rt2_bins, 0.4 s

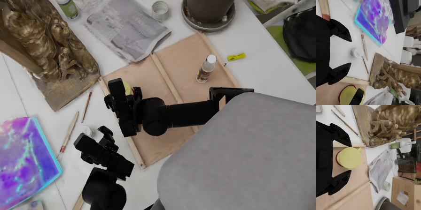R 476 69 73, 70 -12 -70, -17 -98 0, 92. L 343 265 79, 62 35 -70, 50 -87 0, 84. Camera 155 62 898, 23 -11 -97, -45 -89 0

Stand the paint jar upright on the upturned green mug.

0 123 129 146 128 128 128 0 128 128 128 128 128 128 22
